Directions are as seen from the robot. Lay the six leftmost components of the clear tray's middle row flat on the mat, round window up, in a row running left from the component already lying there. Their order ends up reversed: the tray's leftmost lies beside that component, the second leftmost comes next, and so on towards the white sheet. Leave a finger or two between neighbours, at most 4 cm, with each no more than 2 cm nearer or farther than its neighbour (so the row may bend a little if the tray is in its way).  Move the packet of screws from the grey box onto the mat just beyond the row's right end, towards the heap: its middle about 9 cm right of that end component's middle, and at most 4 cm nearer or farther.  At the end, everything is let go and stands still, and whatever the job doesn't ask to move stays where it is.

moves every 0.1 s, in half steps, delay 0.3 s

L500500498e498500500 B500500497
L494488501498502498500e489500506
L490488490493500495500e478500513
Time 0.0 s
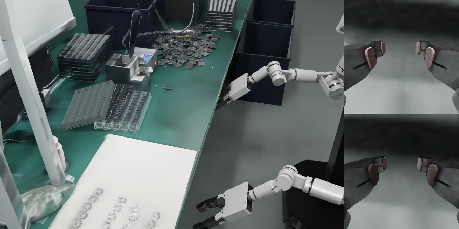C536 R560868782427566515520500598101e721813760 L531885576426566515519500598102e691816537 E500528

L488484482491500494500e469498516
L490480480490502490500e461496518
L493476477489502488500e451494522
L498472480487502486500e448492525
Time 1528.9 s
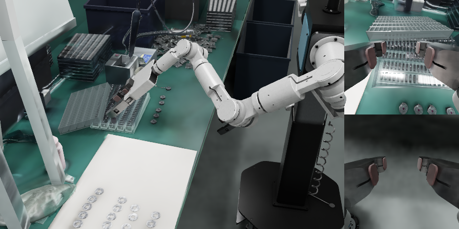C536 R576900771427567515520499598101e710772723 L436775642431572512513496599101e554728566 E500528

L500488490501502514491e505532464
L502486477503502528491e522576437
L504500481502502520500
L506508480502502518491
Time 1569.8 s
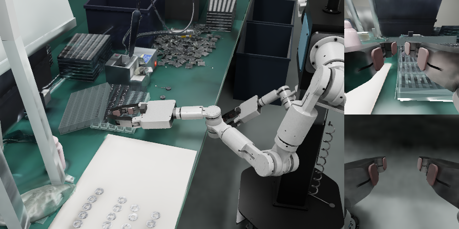C536 R576900771427567515519499598101e710772723 L435777626403517517517502598033e588769539 E500528

L500498498
L498498498
hold
L498498498
hold
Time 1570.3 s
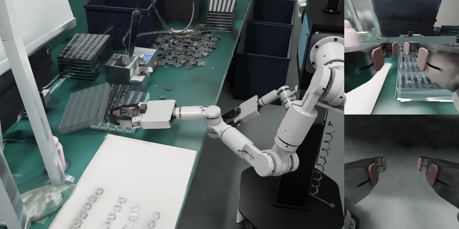C536 R576900771427567515519499598101e710772723 L435777626403517517518502598028e587769539 E500528

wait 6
L502498498
L501496496
L502496498
L500494500
L500494500
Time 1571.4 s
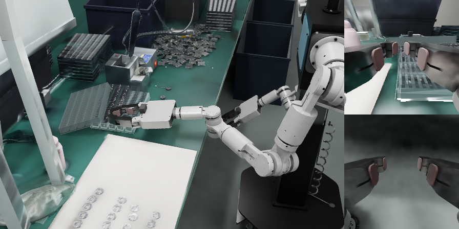C536 R576900771427567515520499598101e710772723 L435777626403517517518502598028e587769539 E500528

L500494500
L500494500
L500494498
L500494500
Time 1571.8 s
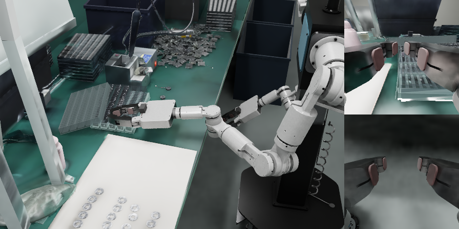C536 R576900771427567515520499598101e710772723 L435777626403518517518503598028e587769539 E500528

L500496500
L500494500
L500494500
L500494500
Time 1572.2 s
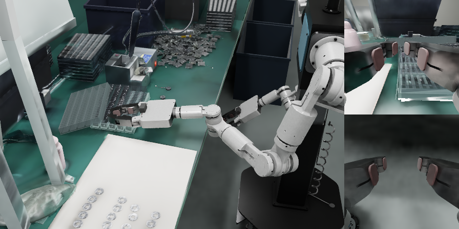C536 R577900771427567515520499598101e710772723 L435777626403518517518503598028e587769539 E500528

L500494498
L500496500
hold
hold
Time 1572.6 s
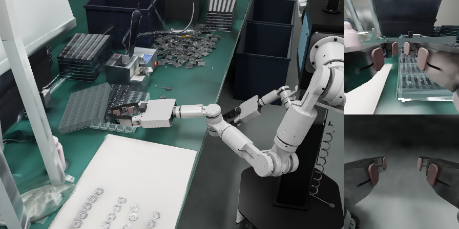C536 R577900771427567515520499598101e710772723 L435776626403518517518503598028e587769539 E500528

hold
L498498502
L499498506
L502500508
L503502505
L503504504
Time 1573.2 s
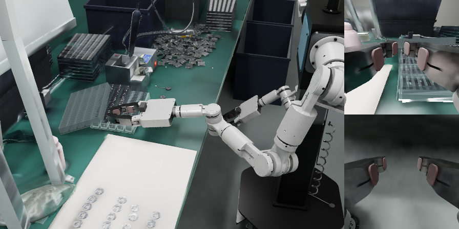C536 R577900771427567515520499598101e710772723 L435775626403518517518503598028e587769539 E500528

L500506502
hold
L500502500
L500504500
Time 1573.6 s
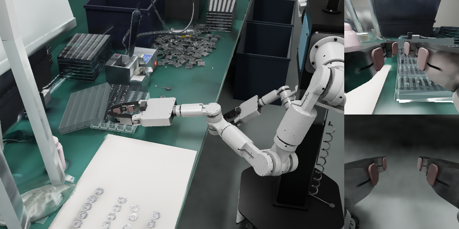C536 R577900771427567515520499598101e710772723 L435775627403518517518503598028e587769540 E500528

L500506500
L500506500
L498504500
L498504500
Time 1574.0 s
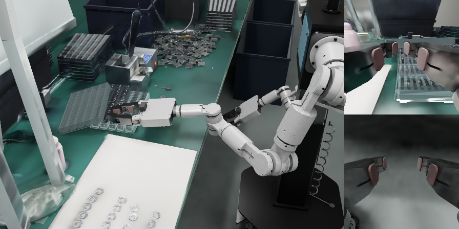C536 R577900771427567515520499598101e710772723 L435775627403517517518503598028e587769540 E500528

L500504500
L500506500
L500504500
L500504500
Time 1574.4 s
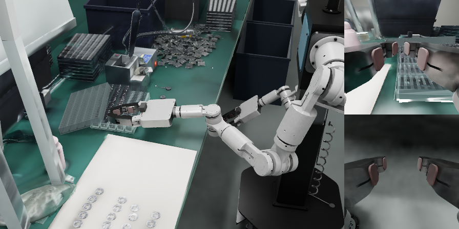C536 R577900771427567515520499598101e710772723 L435776627403517517518503598028e587769540 E500528

L500506500
L500504500
L500504502
hold
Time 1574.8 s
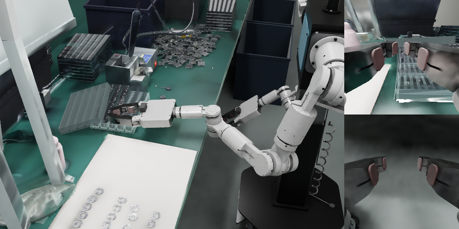C536 R577900771427567515520499598101e710772723 L435776627403517517518503598028e587769540 E500528

hold
hold
hold
L500500500500500500505
